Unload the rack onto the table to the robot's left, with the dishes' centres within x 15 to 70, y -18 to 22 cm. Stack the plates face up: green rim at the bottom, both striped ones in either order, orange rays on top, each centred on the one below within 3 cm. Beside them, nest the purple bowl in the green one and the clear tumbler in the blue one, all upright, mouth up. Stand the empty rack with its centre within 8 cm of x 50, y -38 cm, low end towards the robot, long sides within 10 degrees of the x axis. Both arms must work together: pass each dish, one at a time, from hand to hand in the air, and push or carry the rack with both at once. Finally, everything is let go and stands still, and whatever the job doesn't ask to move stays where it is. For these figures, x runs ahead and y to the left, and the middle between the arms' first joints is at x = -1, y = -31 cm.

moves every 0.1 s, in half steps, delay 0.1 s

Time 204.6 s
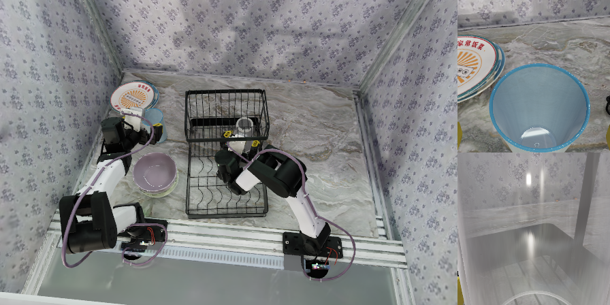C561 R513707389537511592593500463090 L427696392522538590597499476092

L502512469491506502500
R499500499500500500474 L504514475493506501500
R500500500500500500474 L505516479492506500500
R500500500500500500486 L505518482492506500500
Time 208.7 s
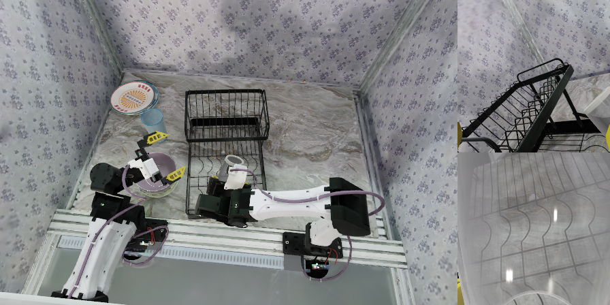C561 R499693337491566574596525489077 L467659340588481543546548425092

R515462492480506520490 L519460446526522496500
R516456491477506523490 L519456443527524495500
R515454487473506527490 L521452436529526493500
R516458491479506521490 L517456447524520494500
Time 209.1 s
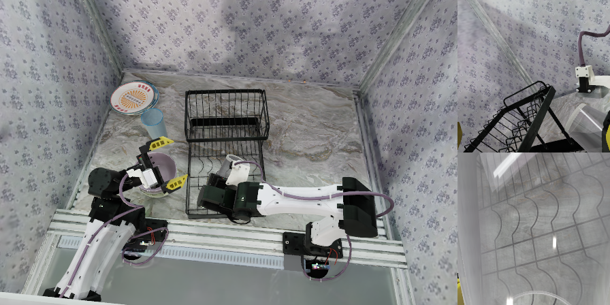C561 R498691337485574566593533484077 L471656331593477528536555425092

R518450490477506526490 L528454462520514493500
R515448487471504528490 L537448481517504493500
R518440487465506533490 L530450495512498492500
R516432485462506536490 L513460521507486493500
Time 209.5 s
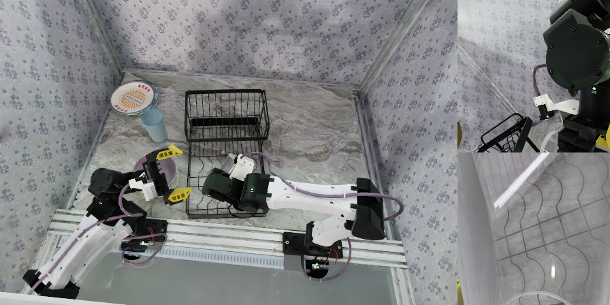C561 R499687337474581553587543476076 L478652319597475505521563425092

R515430481461506537490 L495470537503476495500
R514434480461504537490 L491472526502482493500
R515434478459504539490 L493472519500486494500
R514430477459504539490 L493472517500488494500
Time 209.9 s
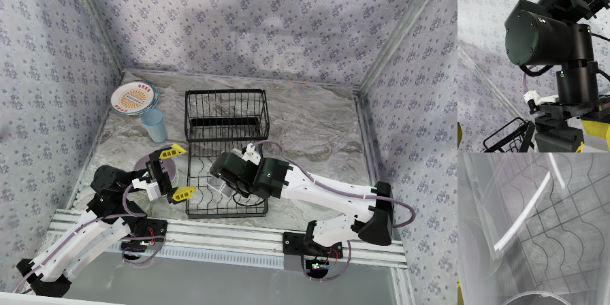C561 R501679337461584538577553463076 L478651322596474511526563427092

R511422477459504542490 L496476514500490494500
R508418476461502543490 L498488510499494499500
R507414478460502546490 L501496507
R506412476460500546490
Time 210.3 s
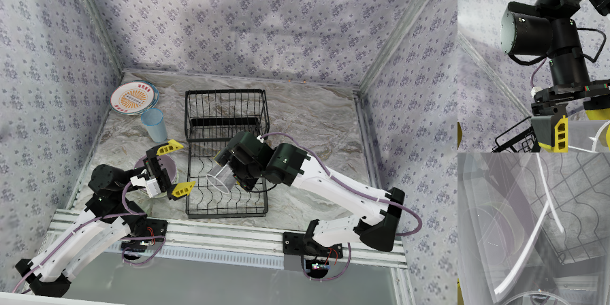C561 R502673338448582525566557451076 L478649324595472515530563428092

R501406477462500547490
R500402479463498549490
R500422476472496538490
R500428476477496534490
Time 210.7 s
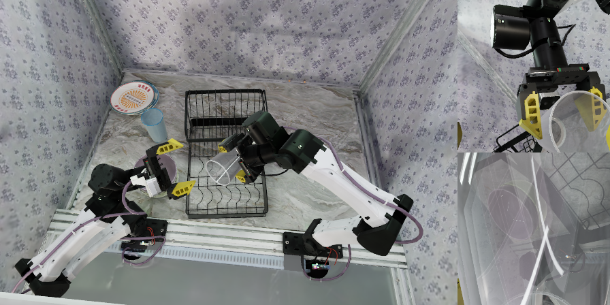C561 R502664340433573514552559438076 L478648324595472516530563429092

R500432476478494530490
R502432482481496530490
R501436486483496529490
R500454482486496520490
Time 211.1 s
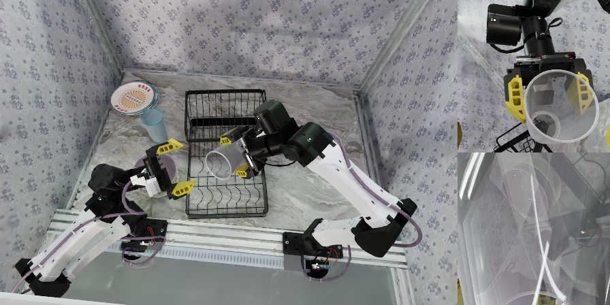C561 R502657341424565507544559433076 L478648324595472516530563429092

R498458483489496518490
R498458486491496516490
R499460490491496516490
R500462492491498516490
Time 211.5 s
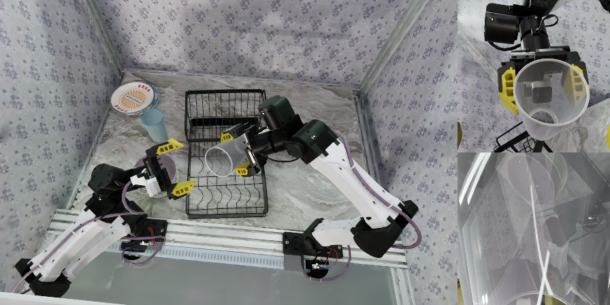C561 R502653341419559504540559430076 L478648324595472516530563428092

R499464490489496515490
R498466491491496514490
R498468491492496512490
R499476487495496510490
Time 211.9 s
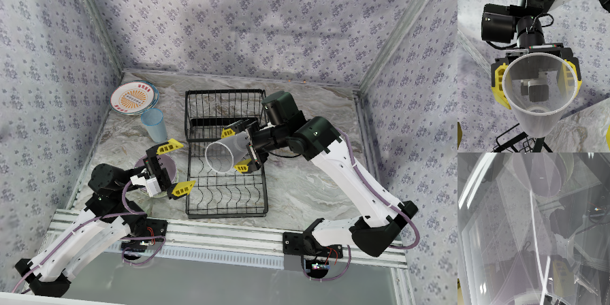C561 R502651341417556502538558428076 L478648324595472516530563428092

R501480486497498508490
R501482486498498507490
R501482486498498507490
R501482486498498507490
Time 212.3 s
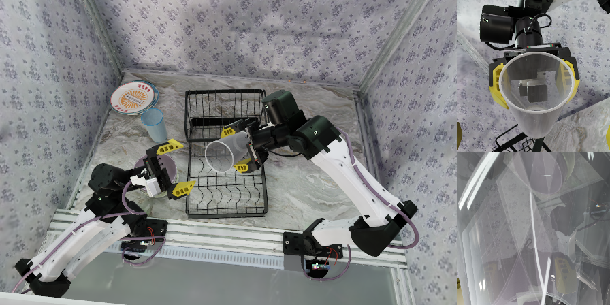C561 R502651341417555501537558427076 L478648324595472515530563428092

R501482489500498506490
R502484490
R503484492
R503486495
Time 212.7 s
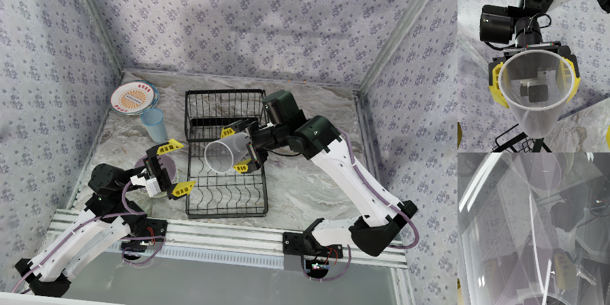C561 R501651340416554500537557427076 L478648324595472515530563428092

R503488495
R501490499
R500496500
hold
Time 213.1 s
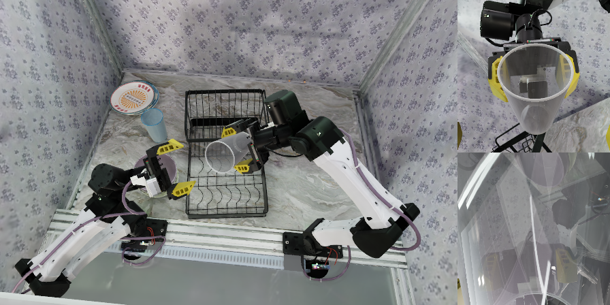C561 R502649340415553500536559427076 L478648324595472515530563428092

hold
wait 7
L520496504
L542492508499500499500
L564484515
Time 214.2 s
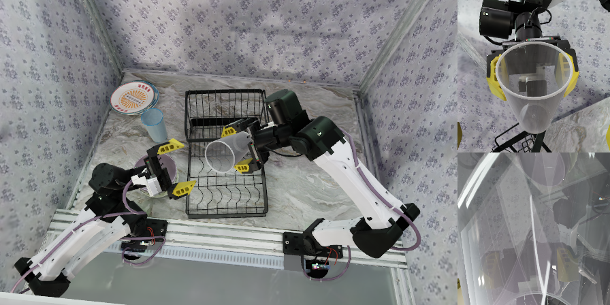C561 R502649340415553500536559428076 L481649324596475513526562426092

L567474524502492493500
L547462525506486489500
L533450522509486484500
L522442515512488481500
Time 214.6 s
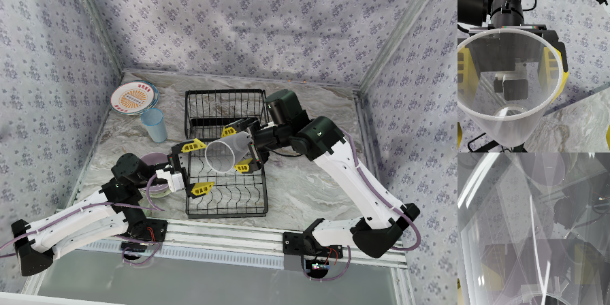C561 R502649340415553500536559428076 L492652327597481513522560423092

L522444510512492481500
L515452505511492482500
L511458501511494485500
L509460498509496486500
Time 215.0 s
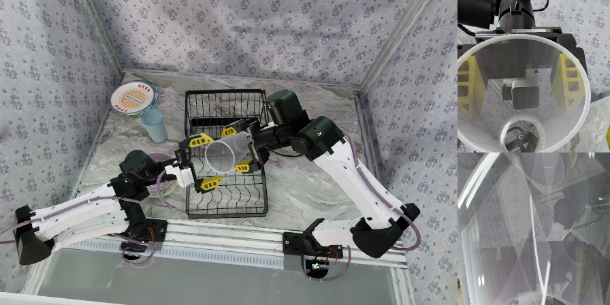C561 R502649340415553500536559428076 L497649329596478516526560424092

L510460496509498486500
L510462496509498486500
L510464496508500488500
L509466495508500488500
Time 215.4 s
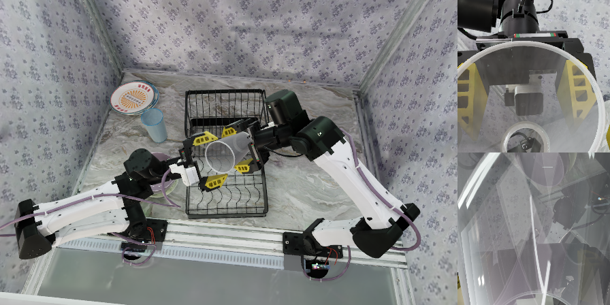C561 R502649339415553500536558427076 L499648329596478516527560425092

L503466495508500488500
L498468491508500488500
L495468491508500488500
L495470491508500488500
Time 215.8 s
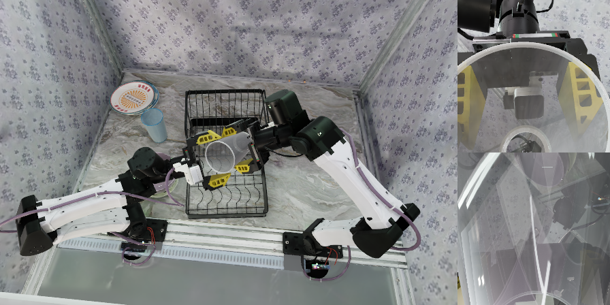C561 R502649339415553500536558427076 L501647330596478516527560425092

L493470493508500488500
L492468491508500488500
L493474493506498489500
L496484496505498493500
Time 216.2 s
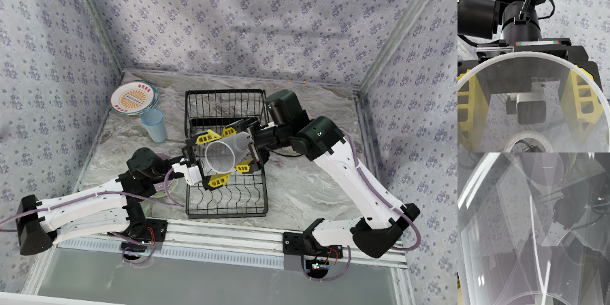C561 R502649339415553500536558427076 L501645329595475515528561426092

L497492500
L498496504
L498500504
hold
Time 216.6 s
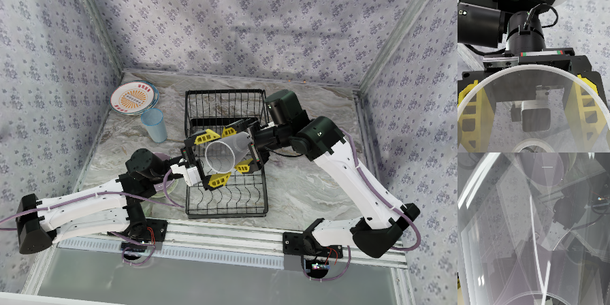C561 R502649339415553500536558427076 L501644329595472515530562427092

hold
hold
L500502500499500501476
L500502500499500501476
L500504500499500501485
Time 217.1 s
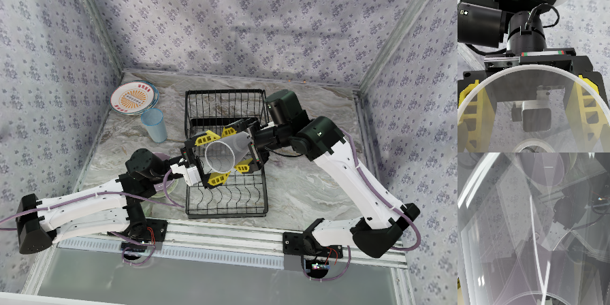C561 R502649340415553500536559428076 L501643329595472516530562427084

L500504500499500501486
L501504499499500501486
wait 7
R500500500500500500515
R500500500500500500515
R500500500500500500511
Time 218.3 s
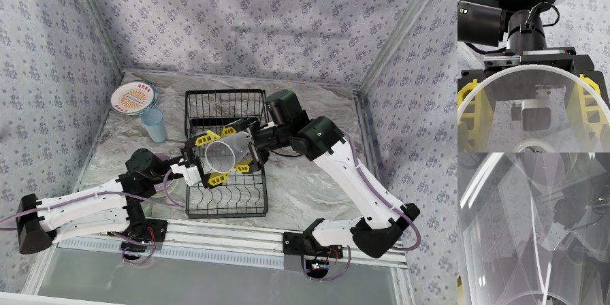C561 R502648340415552501536560428090 L501645330595474517530561427084

R503504497 L499494496
R503504497 L498490494
R503506497 L498490494
R517496495 L496490496
R532486493 L498490494
R553470493 L498490494
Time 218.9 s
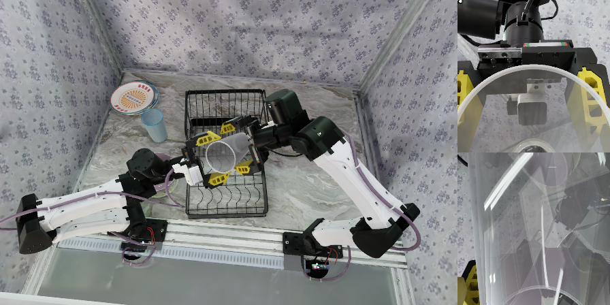C561 R502649341415552501536560428090 L501645330595475518530561427084

R566452484 L496490496
R562444477500492503500 L477476513503494495490
R554454468497490503500 L456464531503484492490
R535474464494488500500 L437456543503476489490
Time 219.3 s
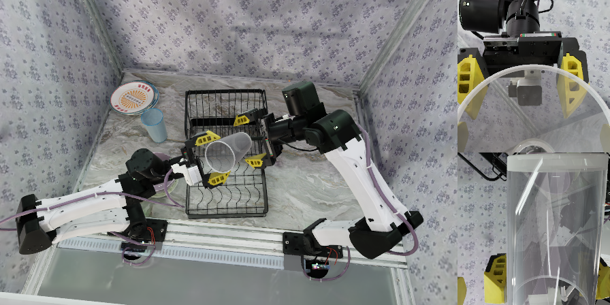C561 R512642343415553506533560427090 L499643331594472519533561428084

R519484467493488501500 L429458547500472492490
R506490471494488502500 L432464547498472494490
R504490478496490501500 L456482534494480500490
R506498476501492499460 L456492534491480502490
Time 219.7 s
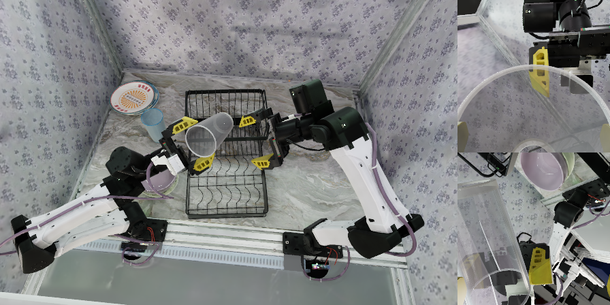C561 R514642341416554503535559427090 L487634337587463531548561437084

R506506473507492493460 L448496535487478503490
R506516473510492491468 L434492543486472502490
R509532471515492481488 L428494540484468501490
R513546470523492474494 L426498534482468500490
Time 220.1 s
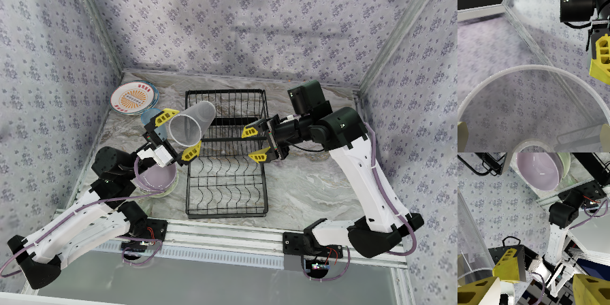C561 R513644340418557501540559430040 L475629343579460546561558446084

R516544473524494473500 L436504530480474502490
R524552476530494471500 L433516536472470501490
R525556480533494468500 L431528537464470502490
R522544486528496475500 L450532528467478502490
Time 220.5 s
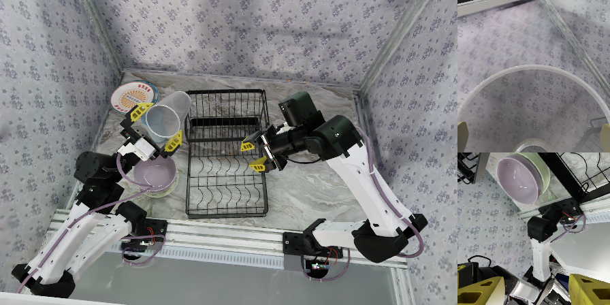C561 R514651335426567502550558436040 L463626347569459559571554455084

R520542493533494474500 L453538528463480501490
R523548498537494472500 L453548531456480499490
R524560494542490466500 L447560537449476497490
R529562496543490464500 L447564537447476494490
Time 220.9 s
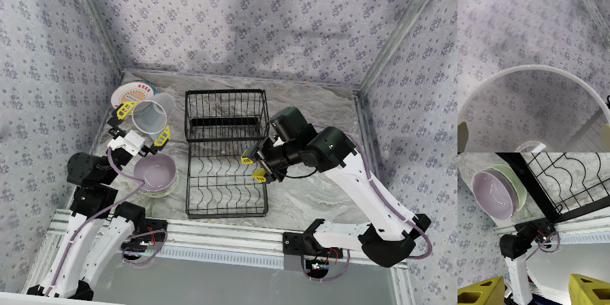C561 R516661331438578506565555447040 L452629352556468577579547462084

R530558503546490464500 L457572536442482492490
R531556507547492466500 L458578537440482489490
R532556512547492466500 L462580539438484488490
R533554513547492466500 L466586543437486486490
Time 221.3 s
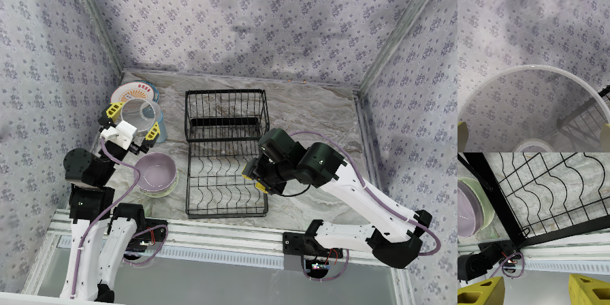C561 R518672328454587515579548462040 L444636356544483588586535464084

R533552516547492466500 L463592546434486486490
R532552517547492466500 L462594545434486483490
R534550518547492466500 L459590542437486484490
R536548519547492466500 L460586536439488482490
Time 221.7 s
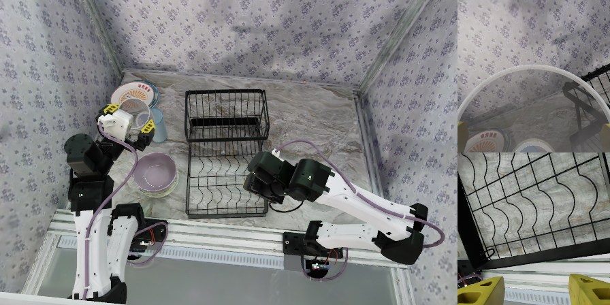C561 R521683326469592526590537477040 L436647364534506594592520466084

R537544521549492467500 L453582534440488484490
R537540523548492470500 L449580532443488484490
R530524524540494478500 L465564521457494488490
R530520524541494480500 L468558515462498491490
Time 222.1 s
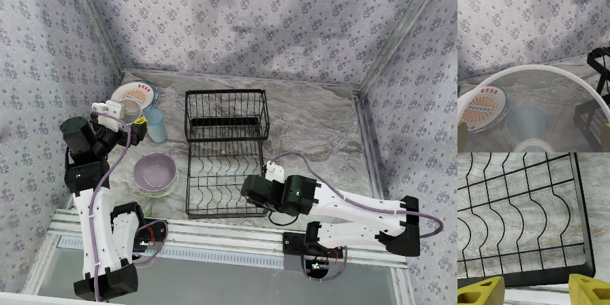C561 R524693325483591539597523489040 L426657371524528593596506473084

R530520522541494480500 L471546510469500495490
R529520517537494481500 L473534508476500497490
R531516520535496482500 L489526502482504498490
R527510521534496484500 L503520492486506496490
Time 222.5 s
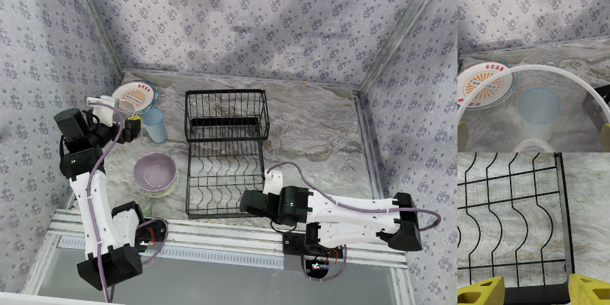C561 R526697325489587548599515496040 L421661373521537590597502476084

R527512519532496485500 L509512489490506495490
R526508517529496488500 L509510489493506495490
R522502518526498490500 L508510491493506495490
R520500517523500490500 L508508491493506495490
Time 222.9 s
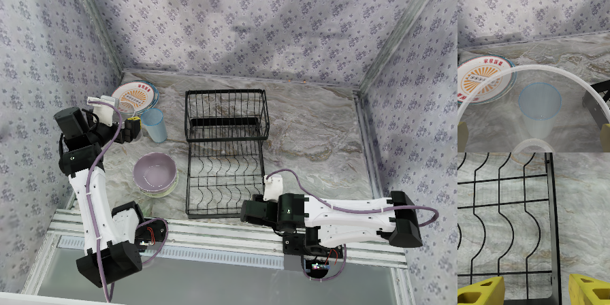C561 R529701325494583555600507500040 L421662373522539589597501475084

R519498515522500491500 L507508493495504497490
R522502515523498490500 L507506496
R523506514522498489500 L503506497
R520502514520500490500 L503504500
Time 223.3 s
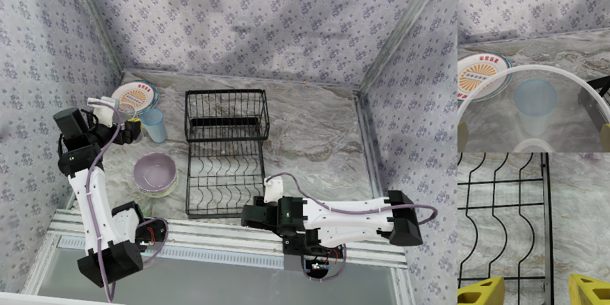C561 R530703325496580560600503503040 L422663372524541588597499474084

R516496512519500494500
R515492514517502495500
R515494514514502495500
R513492512513502497500
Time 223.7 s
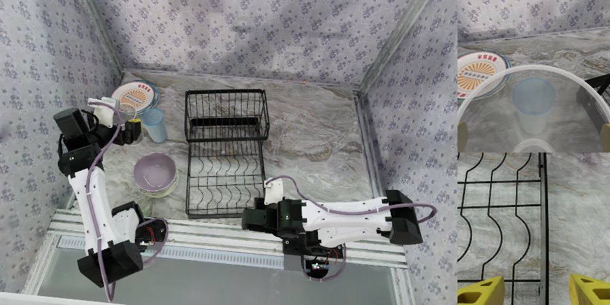C561 R530704325496579561600502504040 L422663372525541588596499474084

R513492512513502497500
R513492512513502497500
R512492511511502498500
R508494506509502498500
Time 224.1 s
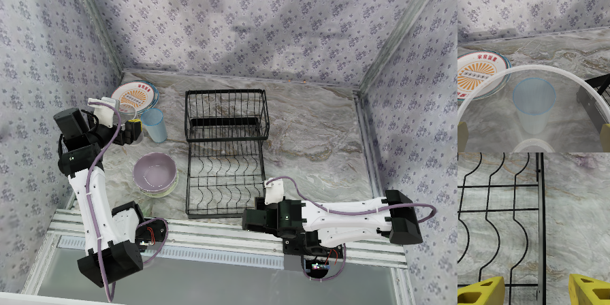C561 R531704326497577564600501504040 L422663372525541588596499474084

R505494503
R504496502
R506498500
R506500500
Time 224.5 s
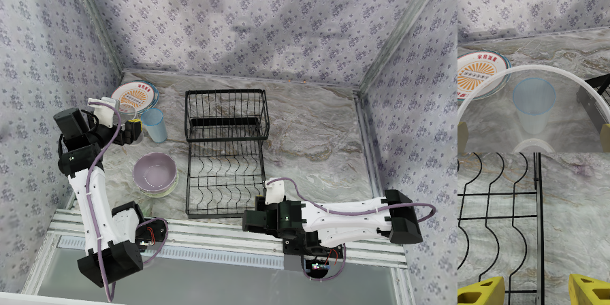C561 R531703326497575566600501503040 L422663372525541588596499474084

R504500499
R504500499
R504500499
hold
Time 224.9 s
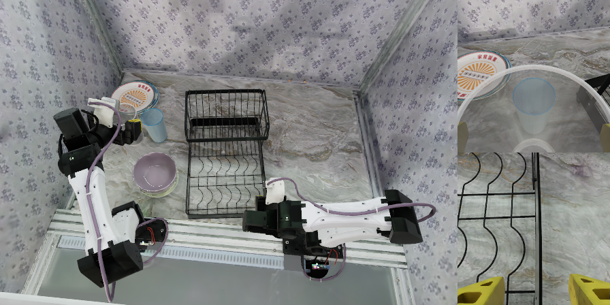C561 R532703326498575566600500503040 L422663372525541588596499474084

hold
hold
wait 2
L506498524
L513494547
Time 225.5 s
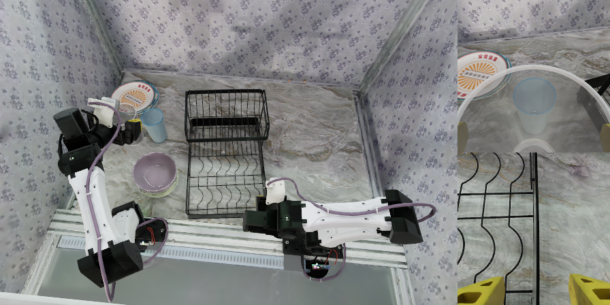C561 R532703326498575566600500503040 L422663372524541588597499474084

L520490571
L516488587
L506486570504492499490
L506482573507490499490
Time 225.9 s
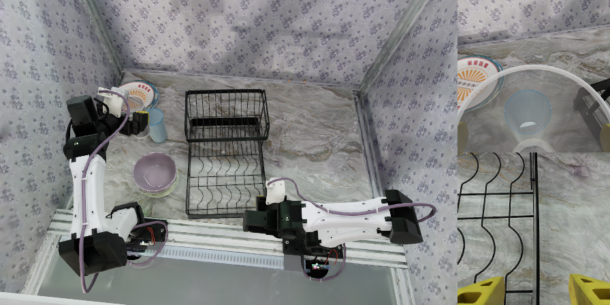C561 R532703326498575566600500503040 L427665384528545585595498470084

L507474571508492500490
L512474567508494500490
L508484563507494499490
L506492551506494498490
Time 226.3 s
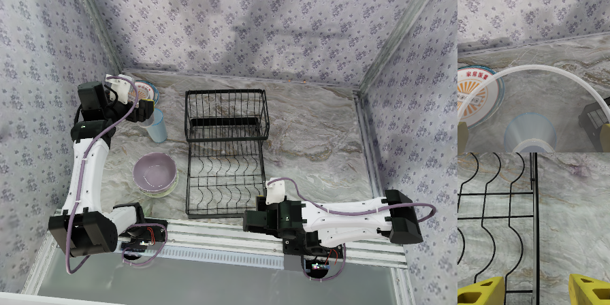C561 R532703326498575566600500503040 L429663392526544586596499471084

L506492548506494498490
L507492544506496498490
L504490531507496499490
L502494523506496500490
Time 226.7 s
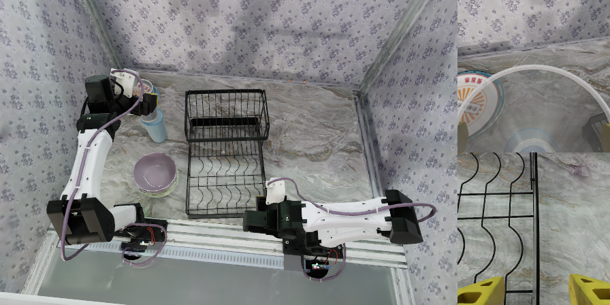C561 R532703326498575566600500503040 L430664399526544586596498472084

L499500514506496500490
L501508513
L501514513
L499526511
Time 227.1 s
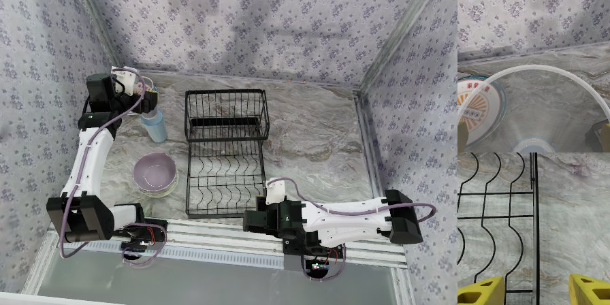C561 R532703326498575566600500503040 L430663400525541588596500473084

L501534510
L501538507
L501536504495498497490
L501532504
